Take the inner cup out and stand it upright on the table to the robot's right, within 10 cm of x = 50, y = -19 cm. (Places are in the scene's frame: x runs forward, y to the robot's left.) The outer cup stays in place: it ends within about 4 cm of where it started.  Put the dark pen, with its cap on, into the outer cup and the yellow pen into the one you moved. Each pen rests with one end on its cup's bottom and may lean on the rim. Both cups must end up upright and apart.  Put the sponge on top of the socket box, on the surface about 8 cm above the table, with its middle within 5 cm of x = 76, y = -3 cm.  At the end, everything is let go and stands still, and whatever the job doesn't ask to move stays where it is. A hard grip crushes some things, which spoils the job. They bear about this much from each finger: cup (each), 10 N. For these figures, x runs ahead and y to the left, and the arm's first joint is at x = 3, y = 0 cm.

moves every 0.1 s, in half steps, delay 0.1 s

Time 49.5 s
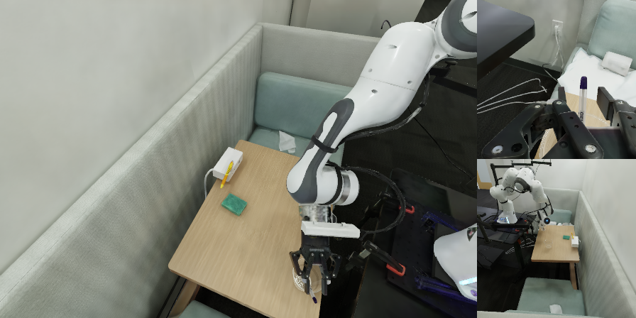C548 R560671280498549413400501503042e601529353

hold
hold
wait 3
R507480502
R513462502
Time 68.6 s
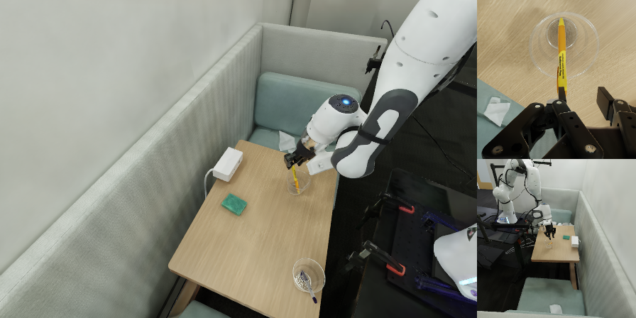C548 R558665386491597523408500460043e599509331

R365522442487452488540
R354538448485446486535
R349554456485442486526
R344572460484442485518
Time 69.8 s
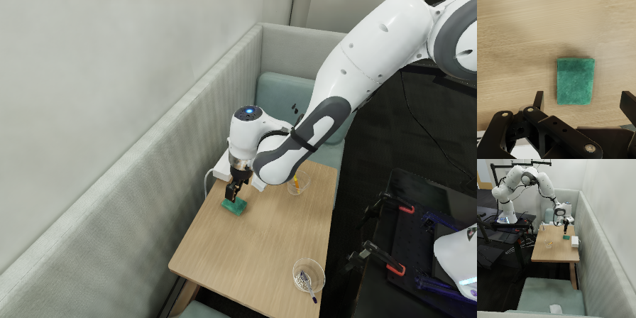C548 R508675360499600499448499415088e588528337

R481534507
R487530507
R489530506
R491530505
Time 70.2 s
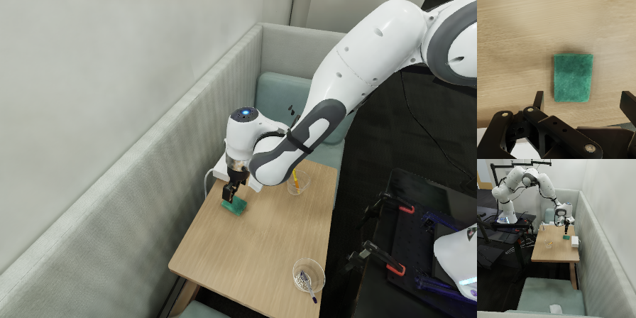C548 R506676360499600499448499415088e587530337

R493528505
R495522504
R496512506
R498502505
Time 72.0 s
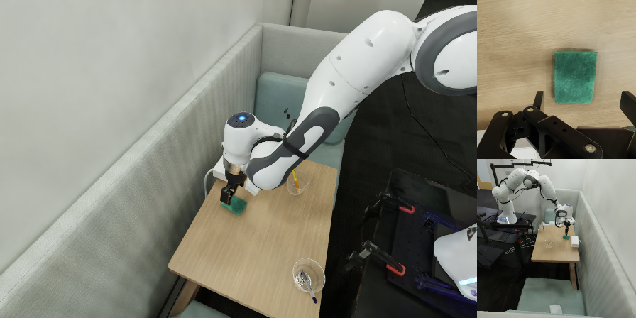C548 R505680360500600500448500415088e585533337

hold
hold
hold
hold
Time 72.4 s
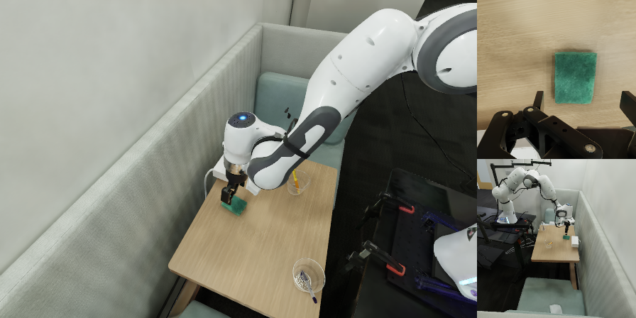C548 R505680360500600501448500415088e585533337

hold
R498516501
R500530500
R498556501
R496580499
R494586500
R486584503
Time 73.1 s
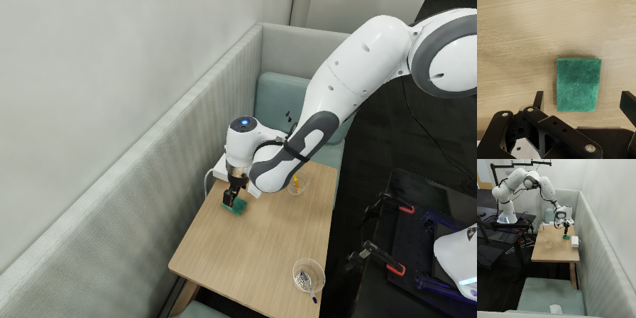C548 R507685360500600500448500415088e584535337

R480568505
R477554506
R477538508
R479526507
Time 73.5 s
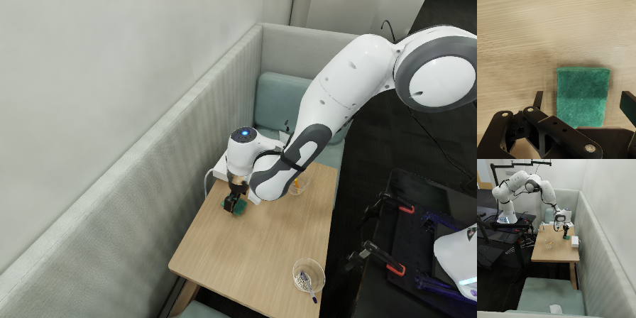C548 R507693359500600500448500415088e582541338

R481520507
R483518506
R485518505502500499460
R487518505502500499460
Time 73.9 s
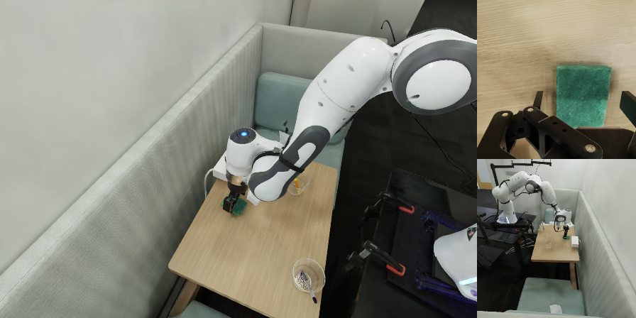C548 R506693360500600500448500415087e582543338

R489516504502500499460
R492514503500500500464
R496508501499500498474
R499502503499502498482
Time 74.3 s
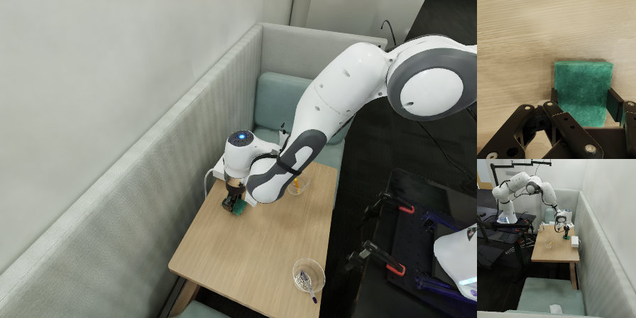C548 R505696360499600501448500414054e581545338

R503498501499500498489
R504496499499500498489
R506496498499500498489
R506496498
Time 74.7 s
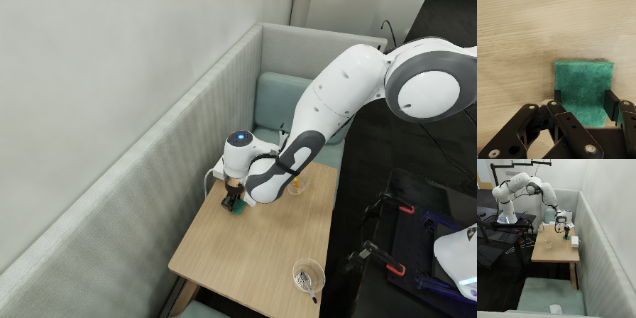C548 R504696361499600501448500415051e581546338

R505496496
R505496496
R503496497
R503496497
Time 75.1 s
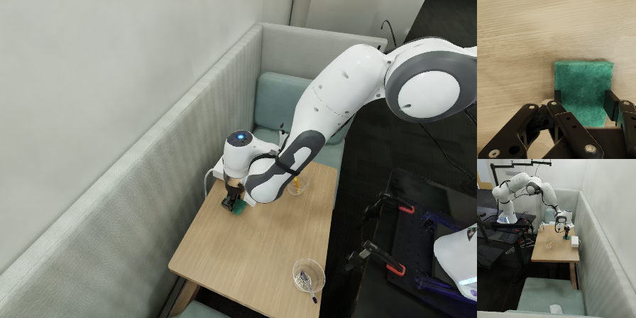C548 R505696361500600501448501415051e581546338

R501496497
R501496497
R501496497
R501496497
R501496497
R501496497
R501496497
R501496497
R503498497
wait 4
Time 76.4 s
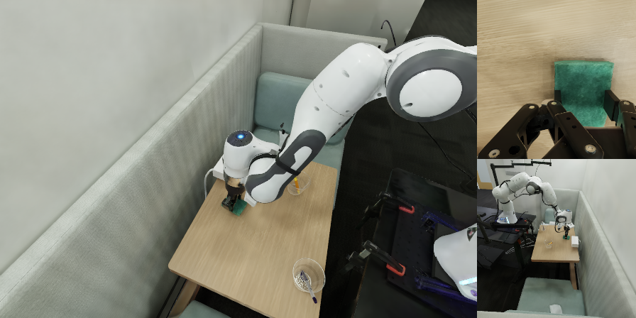C548 R505696360500600501448501415051e581545338

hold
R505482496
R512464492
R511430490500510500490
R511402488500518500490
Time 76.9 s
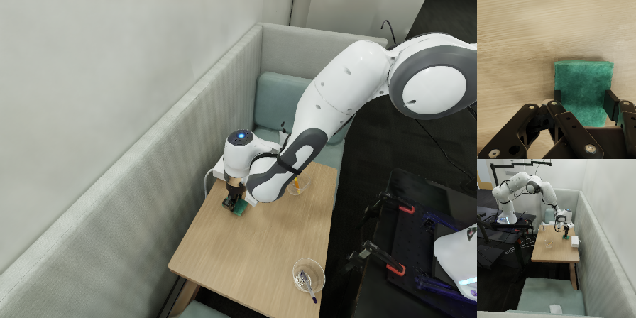C548 R506693360500600501447501415051e582543337

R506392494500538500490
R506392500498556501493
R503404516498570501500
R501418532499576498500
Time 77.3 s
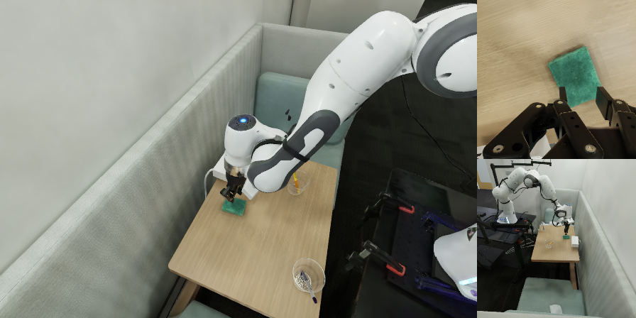C548 R505679360499600501432500427040e584532335

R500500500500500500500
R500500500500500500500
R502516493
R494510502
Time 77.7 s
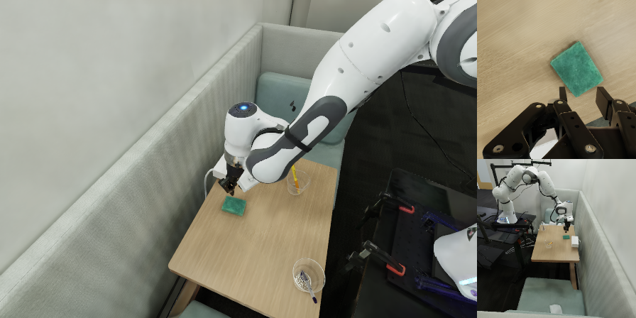C548 R506672361501600501422501437040e586527333

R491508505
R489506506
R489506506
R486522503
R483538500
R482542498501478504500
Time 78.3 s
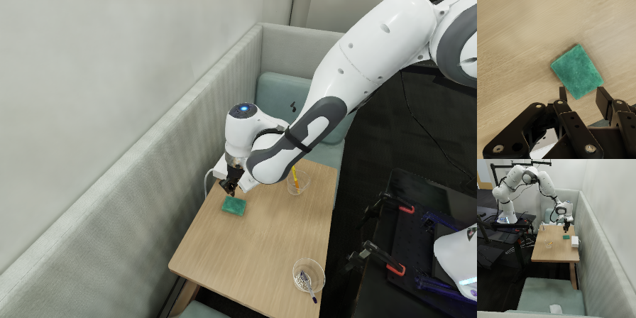C548 R506673360501600500422501438040e586527333

R478542499501456504500
R478536504501434504500
R477528508501422504500
R477522508500420506500
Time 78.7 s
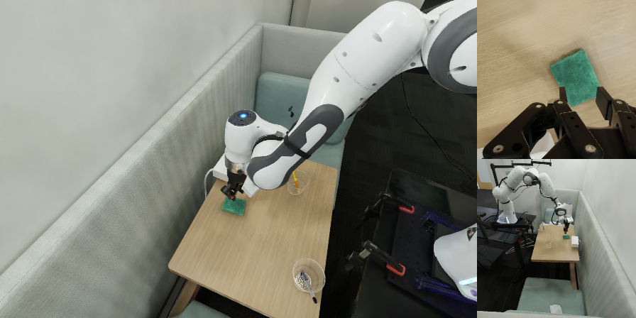C548 R506677359501600501435502424040e585530334

R478520510498422507500
R480520509498440505540
R479524507498456505540
R479522505498472505540
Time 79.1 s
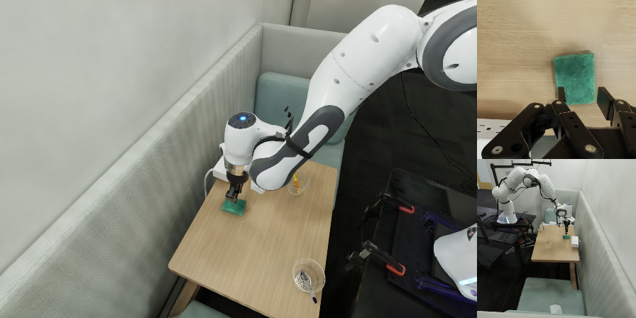C548 R506679359501600501464501407047e586531336

R479518505499482504536
R479514505499488504528
R481510507499492504519
R482510509499492504511
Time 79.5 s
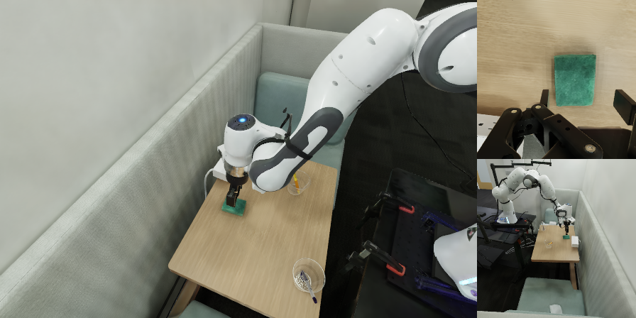C548 R505680359501600501470501405081e585533337

R482510509499492504500
R486510507499494504500
R489508506
R494506502
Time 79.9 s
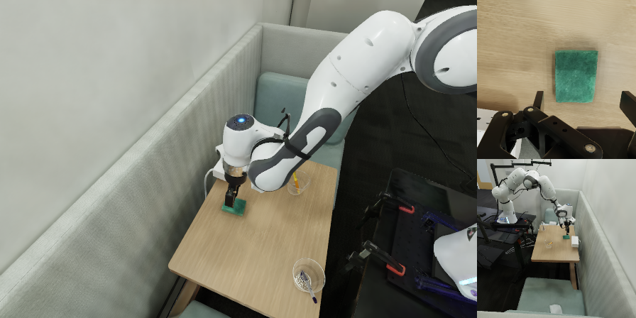C548 R504681359499600501473501404088e585534338

R496502501
hold
hold
hold
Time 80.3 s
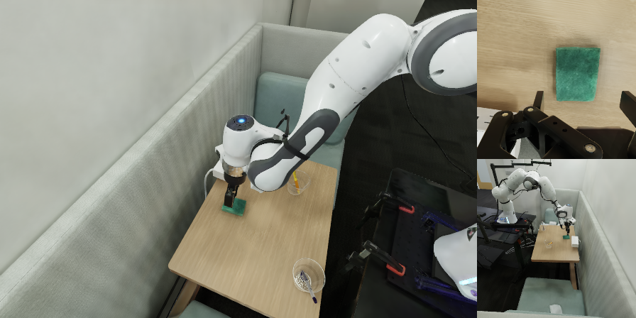C548 R503682360498600501473500404088e585535339

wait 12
R508518497
R511540496499500498500
R509568497
R506590498
R499588503
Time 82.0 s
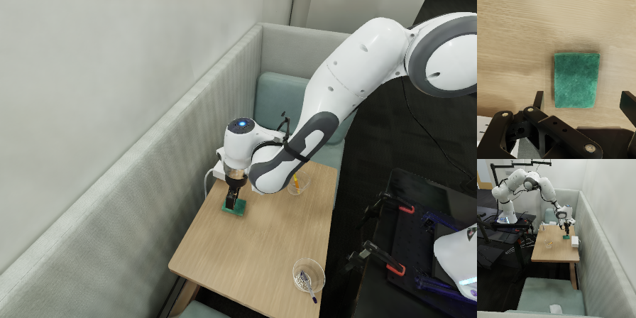C548 R505685359499600500473500404088e585537339

R491576505
R484550508
R482530509
R482518509
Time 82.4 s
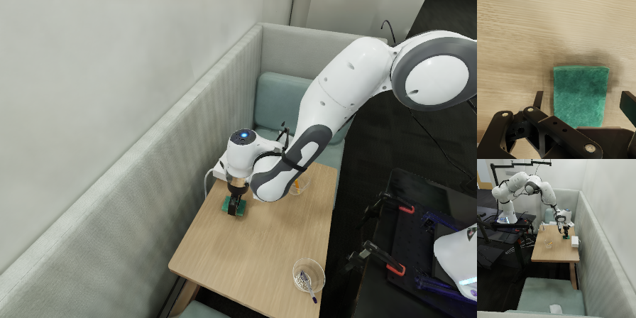C548 R506694358499600499473499404088e583544340

R486512507
R487512507504498499460
R491514505503500497460
R494512502501500497460
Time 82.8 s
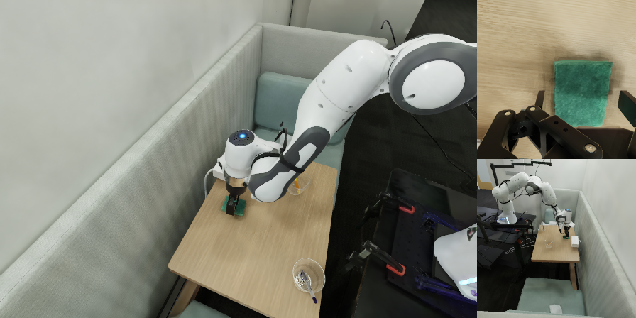C548 R505695359499600500474500404080e582545340

R501508502499500498464
R503504501499502498474
R505498502499502498482
R504496501499502498489
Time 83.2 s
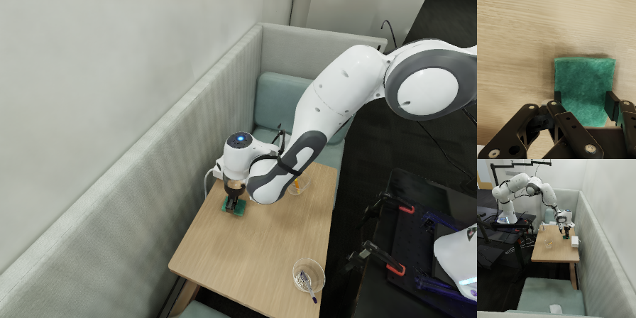C548 R504696359499600501474500403051e582547339

R506496500499502498489
R504496499499500498489
R504496499
R503496497
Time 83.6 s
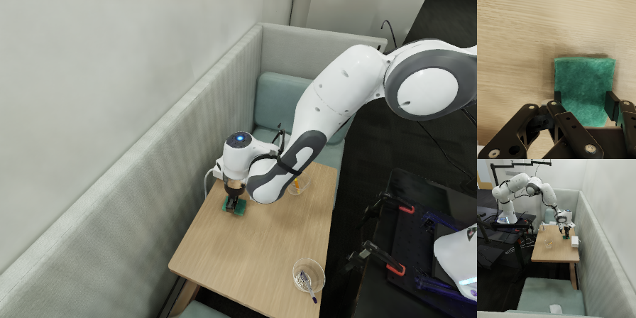C548 R504696359500600501474500403051e582547339

R501496497
R501496497
R501496497
R501496497
R501496497
R501496497
R501496497
R501496497
R501498497
R501498497
R503498497
R503498497
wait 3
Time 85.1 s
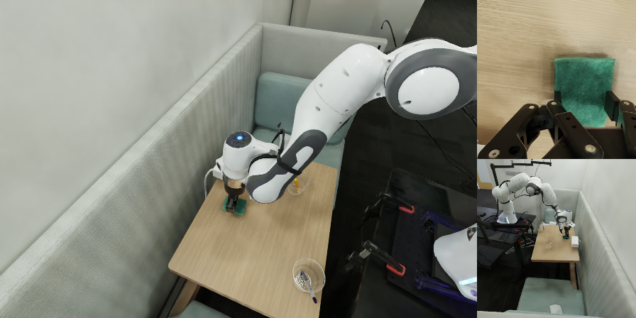C548 R504696359500600501474501403051e582547339

hold
hold
hold
R505484496
R512466492
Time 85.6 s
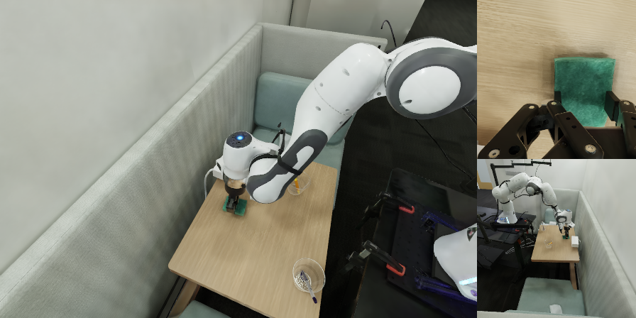C548 R505696359500600500474501403051e582545339

R513436493500494500490
R509410497499488503490
R505400507500468500490
R506400517500448500490
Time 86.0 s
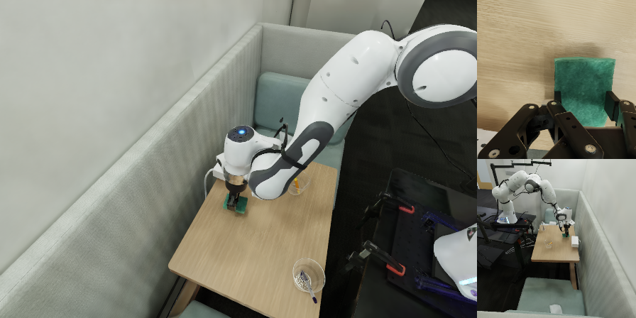C548 R505688358499600500477500403051e584539339

R504410535500430500490
R502422546500420500490
R497438563500416500490
R489452572500414500490
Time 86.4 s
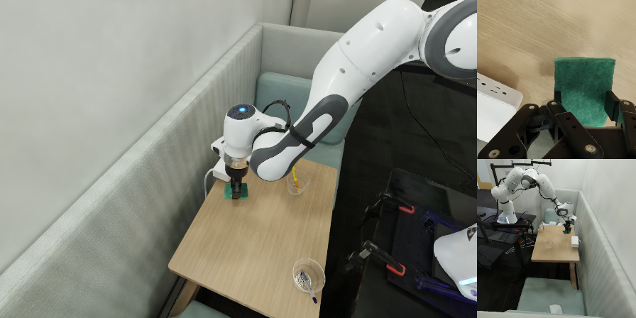C548 R504674362500600500509500400051e590531342

R480466581501414502490
R471476591501412502490
R464490596501412502490
R458504598499412503490
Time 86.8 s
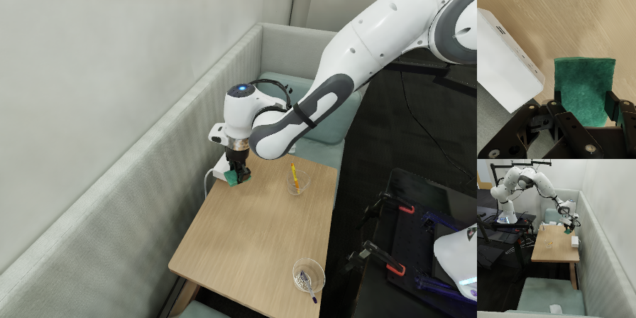C548 R505666373501600500550500414051e595530347

R453518602499414503490
R453528606497416503490
R451532607498432505490
R452536609498450505490
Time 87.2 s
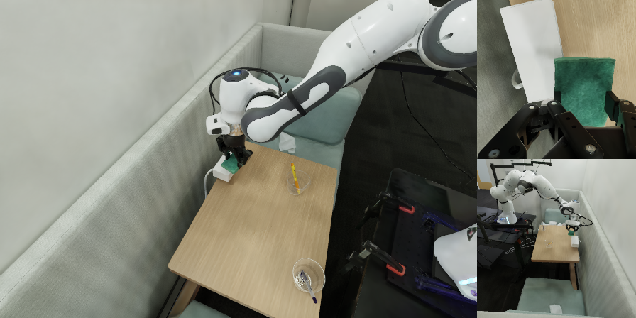C548 R502664386501600500582499443051e596536352

R458534591498470505490
R462534573499484504490
R471530549499492504490
R475526532
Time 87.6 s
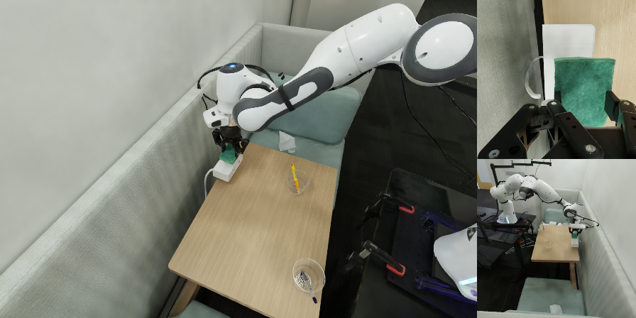C548 R499665397501600499590499456051e595544355

R480522520
R483520517
R485518516
R486518515
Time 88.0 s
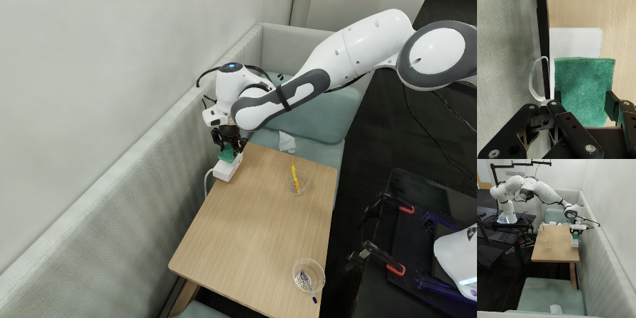C548 R497666398500600499590500457051e595547355

R486516515
R488510515
R491502512
R494496508
